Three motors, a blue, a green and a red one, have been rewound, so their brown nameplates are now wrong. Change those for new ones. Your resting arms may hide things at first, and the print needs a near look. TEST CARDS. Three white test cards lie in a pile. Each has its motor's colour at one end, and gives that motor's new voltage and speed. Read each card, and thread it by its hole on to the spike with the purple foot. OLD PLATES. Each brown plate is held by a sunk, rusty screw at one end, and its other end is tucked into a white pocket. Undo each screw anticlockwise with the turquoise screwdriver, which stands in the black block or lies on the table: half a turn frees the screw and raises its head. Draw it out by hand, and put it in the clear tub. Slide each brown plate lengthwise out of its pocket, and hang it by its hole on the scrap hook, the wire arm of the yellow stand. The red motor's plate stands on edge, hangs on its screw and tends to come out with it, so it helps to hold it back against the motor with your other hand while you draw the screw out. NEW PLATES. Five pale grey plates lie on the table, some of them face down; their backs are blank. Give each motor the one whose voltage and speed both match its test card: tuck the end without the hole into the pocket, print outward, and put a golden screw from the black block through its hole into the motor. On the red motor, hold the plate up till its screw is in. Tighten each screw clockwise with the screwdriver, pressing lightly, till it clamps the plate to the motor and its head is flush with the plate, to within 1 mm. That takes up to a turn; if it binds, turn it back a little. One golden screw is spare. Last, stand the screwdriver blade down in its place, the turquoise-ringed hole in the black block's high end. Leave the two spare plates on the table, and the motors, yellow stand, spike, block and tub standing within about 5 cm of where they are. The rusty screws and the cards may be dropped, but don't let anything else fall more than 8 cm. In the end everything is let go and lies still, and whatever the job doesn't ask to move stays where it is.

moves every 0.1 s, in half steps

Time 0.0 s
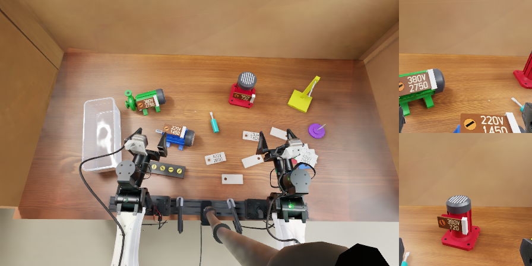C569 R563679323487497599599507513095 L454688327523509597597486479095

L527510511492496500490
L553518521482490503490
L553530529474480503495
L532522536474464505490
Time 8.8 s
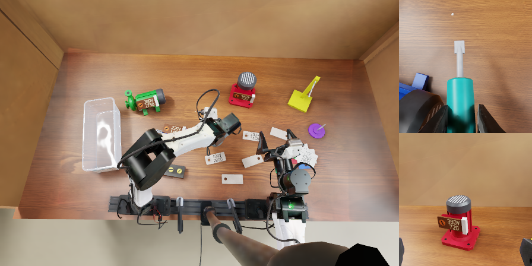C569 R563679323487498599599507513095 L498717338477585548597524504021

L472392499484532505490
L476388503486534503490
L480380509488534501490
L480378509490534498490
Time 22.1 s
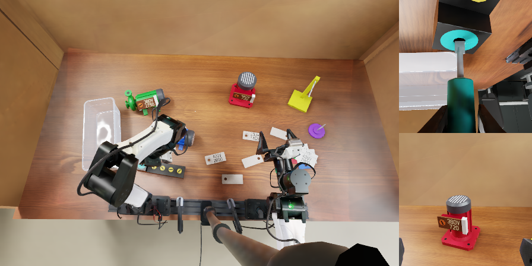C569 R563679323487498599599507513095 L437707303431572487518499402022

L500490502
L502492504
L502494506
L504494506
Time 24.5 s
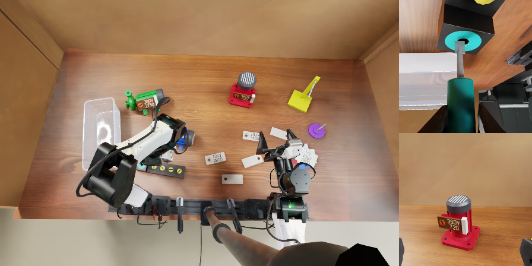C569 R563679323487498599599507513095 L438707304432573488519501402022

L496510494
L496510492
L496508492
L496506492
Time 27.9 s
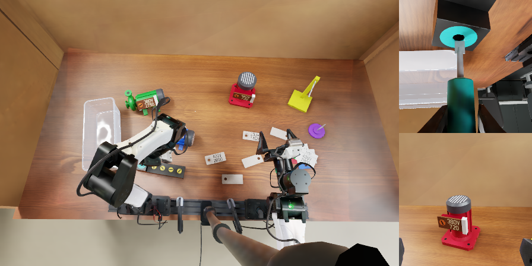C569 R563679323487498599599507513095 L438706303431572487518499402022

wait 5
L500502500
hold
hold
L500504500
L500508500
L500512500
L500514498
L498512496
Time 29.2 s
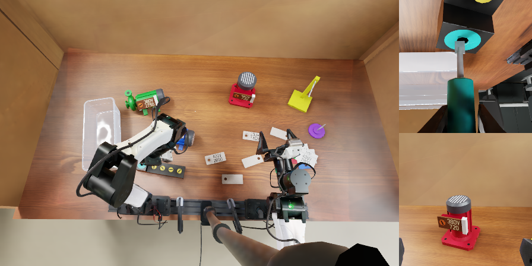C569 R563679323487498599599507513095 L438707304432572488518501402022

L496510494
L496510492
L496510492
L496510492
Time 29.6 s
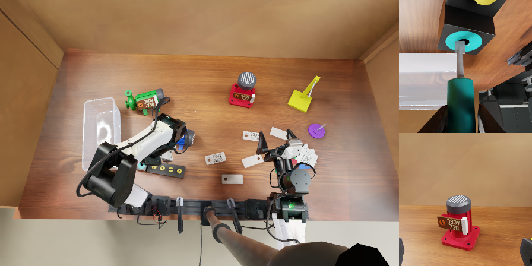C569 R563679323487498599599507513095 L438707304432573488518501402022

L496508492
L496506494
L498506496
L498506496
L498506496
L498506496
L498504496
L498504494
L498506496
L498506496
L498506496
L498502496
L498498496498500500490
L498494496
L498490496
L498490496
L498490496
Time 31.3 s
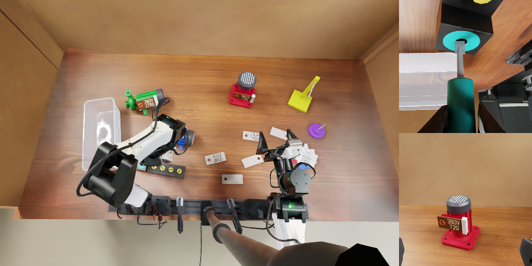C569 R563679323487498599599507513095 L438707303432572488518501402022

L498492498
L498492498
L500492498
L500492498
L500494500
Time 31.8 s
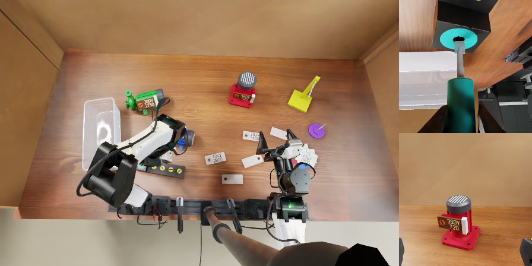C569 R563679323487498599599507513095 L438707303432572487519499402022

L500494502
L500494502
L502496502
L502498504
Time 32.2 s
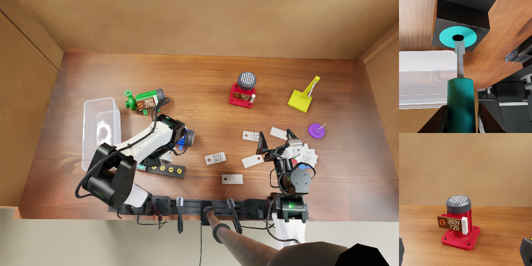C569 R563679323487498599599507513095 L437706303432572487519500402022

L502498504
L502498504
L502498504
L502498504
L502498504
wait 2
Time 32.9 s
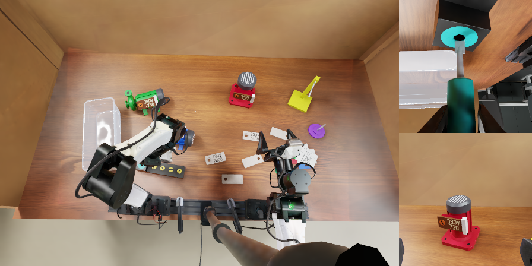C569 R563679323487498599599507513095 L438706303432572487519500402022

hold
hold
L500502500
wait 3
L498506500
L498508500
L498512498
L500514498
L498514496
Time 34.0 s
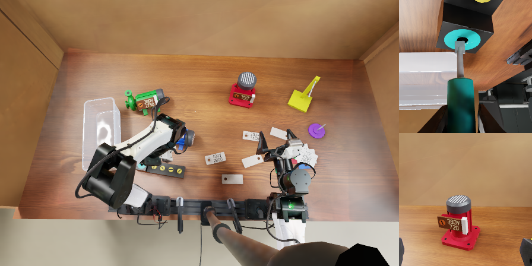C569 R563679323487498599599507513095 L438707304433573488519501402022

L496512494
L496510494
L496510492
L496510492
L496510492
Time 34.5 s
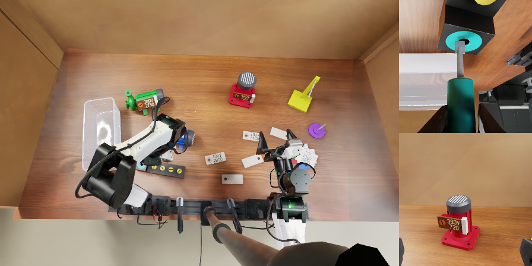C569 R563679323487498599599507513095 L438707304433573488519501402022

L496510492
L496506494
L498506496
L498506496
L498504496
L498504496
L498506496
L498504496
L498504496
L498504496
L498504496
L498504496
L498502496
L498498496
L498494496
L498490496
L498490496
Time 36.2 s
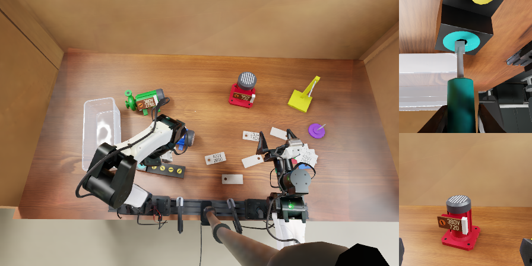C569 R563679323487498599599507513095 L438707303432573488518501402022

L498490498
L500492500
L500492500
L500492500
L500492500
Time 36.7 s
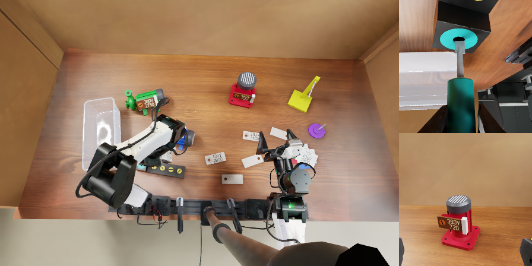C569 R563679323487498599599507513095 L437707303432572487518500402022

L500494502
L502494504
L502496504
L502496506
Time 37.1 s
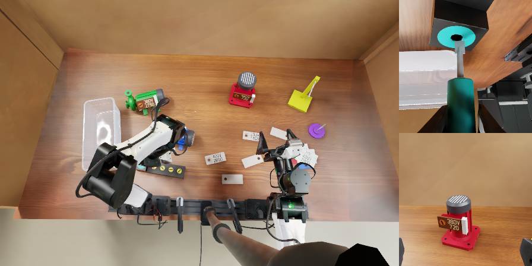C569 R563679323487498599599507513095 L437707302432572486518499402022

L502496506
L502496506
L502498504
hold
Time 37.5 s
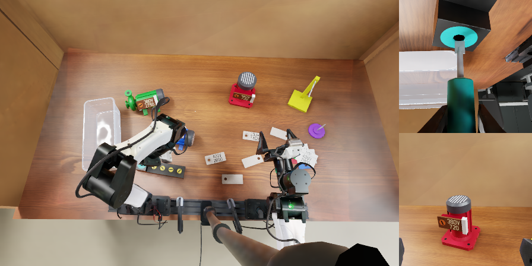C569 R563679323487498599599507513095 L438706303432572487518500402022

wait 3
L500500500
hold
hold
L500504500
L500508500
L500512500
L500514500
L498512498
L498512494
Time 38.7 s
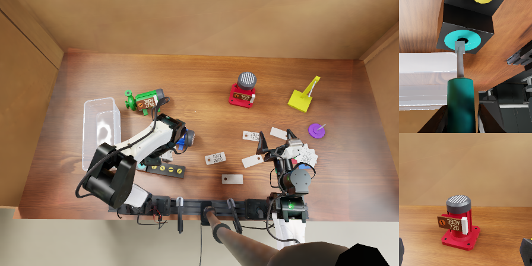C569 R563679323487498599599507513095 L438707304433573488518501402022

L496510494
L496510494
L496510494
L496510494
L496508492
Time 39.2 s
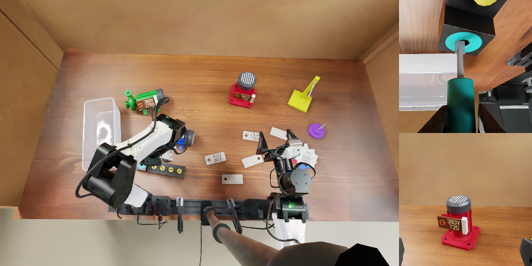C569 R563679323487498599599507513095 L438707304433573488519501402022

L496506492
L498506494
L498506494
L498506494
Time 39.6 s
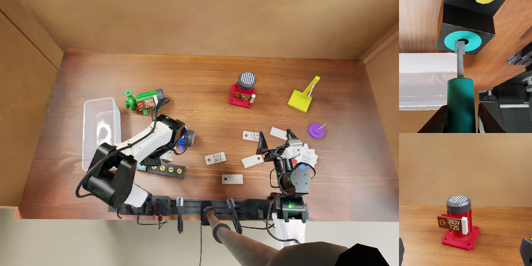C569 R563679323487498599599507513095 L437707304432572488518501402022

L500506496
L500504496
L502504496
L502506496
L502506496
L502506496
L502504496
L502504496
L502502496
L502498496
L502494496
L502490496
L502490496
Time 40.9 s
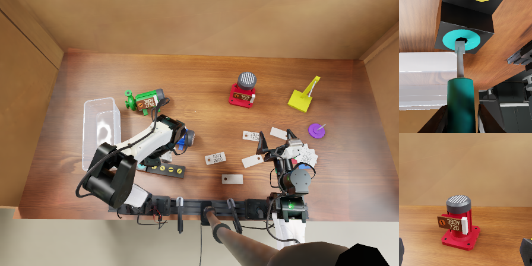C569 R563679323487498599599507513095 L437707303432572488518501402022

L502492498
L504492500
L502492500
L502492502
L502492502
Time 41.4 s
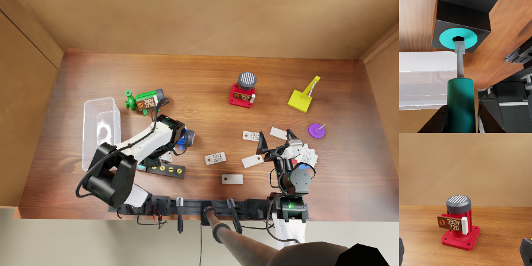C569 R563679323487498599599507513095 L437707303432572487518500402022

L504492504
L504494504
L504496506
L504496508
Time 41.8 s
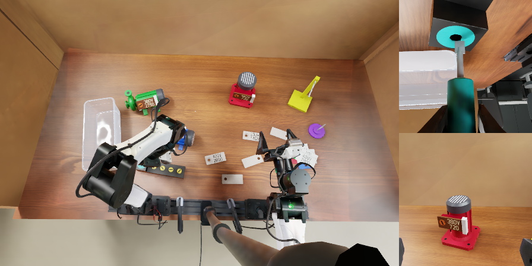C569 R563679323487498599599507513095 L437707302432572486519499402022

L504496506
L502496504
hold
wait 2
L500500500
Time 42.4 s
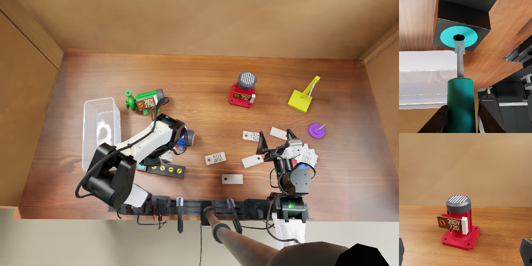C569 R563679323487498599599507513095 L437706303432572487519500402022

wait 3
L500504500
L500508500
L500512500
L500514500
L500514498
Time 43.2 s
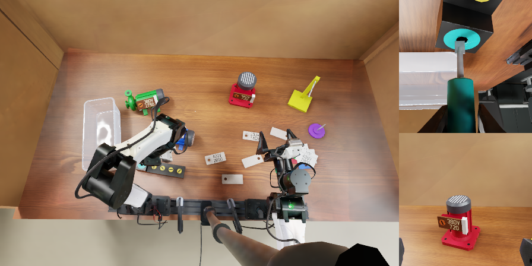C569 R563679323487498599599507513095 L438707304433573488519501402022

L498512496
L498510494
L496510494
L496510494
L498510494
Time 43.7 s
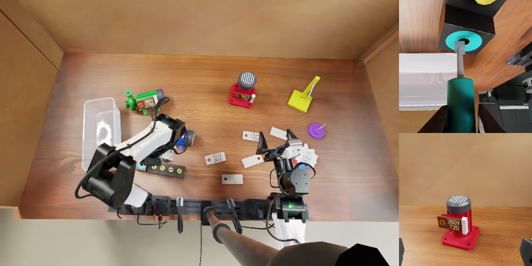C569 R563679323487498599599507513095 L438707304433573489519502402022

L496510492
L496508494
L498506496
L498506496
L498504496
L498506496
L498506496
L498504496
L498504496
L498506496
L498506496
L498504494
L498502496
L498498496
L498494496
L498490496
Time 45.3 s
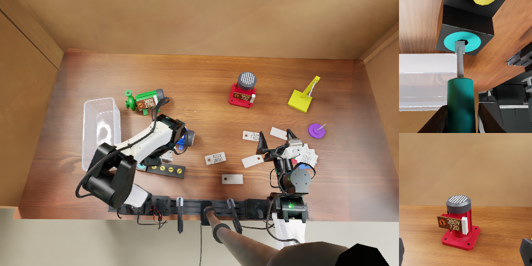C569 R563679323487498599599507513095 L438707304433573488519501402022

L498490496
L500492498
L500492500
L500492500
L500494500
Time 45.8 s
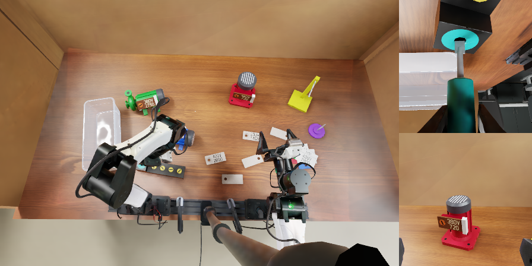C569 R563679323487498599599507513095 L437707303432572487519500402022

L500494500
L500494502
L502496502
L502496504
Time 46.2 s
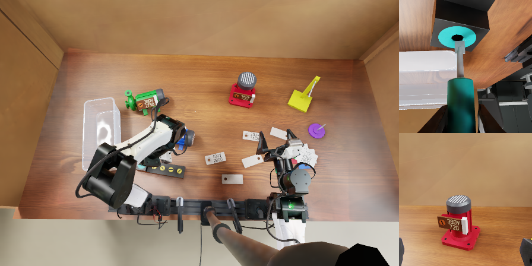C569 R563679323487498599599507513095 L437707303432572487519499402022

L502496504
L502496504
L502498506
L502498504
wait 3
L500502500
L500504498
L500506496
L500510494
L498512494
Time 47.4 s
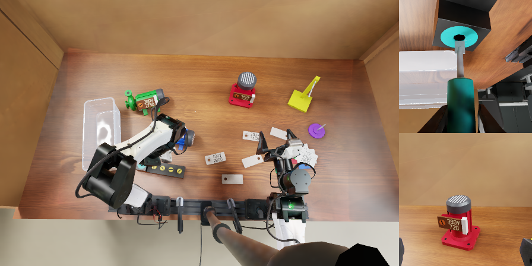C569 R563679323487498599599507513095 L438706303432572487519500402022

L498514492
L496512490
L495510488
L495514488
L495518488
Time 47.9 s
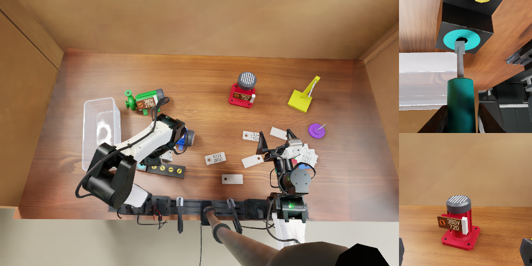C569 R563679323487498599599507513095 L438707304433573488519501402022

L495516488
L493514488
L493512488
L495512488
L495512488
L495512488
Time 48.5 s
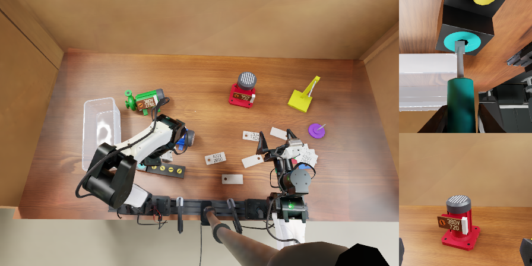C569 R563679323487498599599507513095 L438707304433573488518501402022

L493512488
L495510488
L497510488
L497510488
